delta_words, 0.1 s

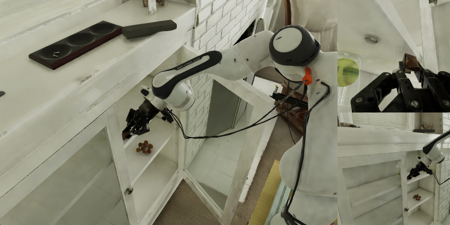R -171 753 701, -67 65 -36, 53 7 -85, 20. Camera 1088, 0 67 74, 100 0 0

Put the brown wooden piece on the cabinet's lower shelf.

R left 2 down 1 away 1 tipaway 0 close 20
